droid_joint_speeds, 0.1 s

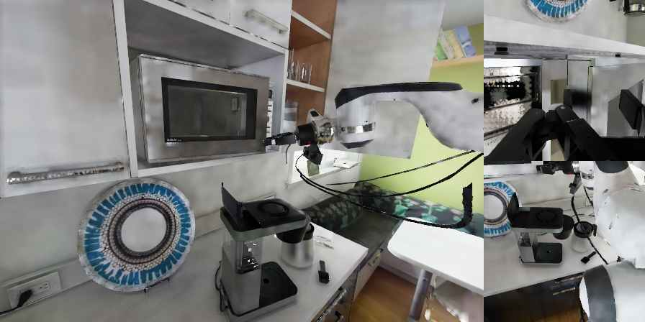R joints -53 -7 49 -100 85 120 -91, 672 179 569, 55 81 -22, -83 56 0, 52. Camera 137 613 647, 83 -52 -21, -53 -85 3

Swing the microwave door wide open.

[-0.01, -0.01, 0.02, -0.01, 0.03, -0.01, -0.01, 0.00]
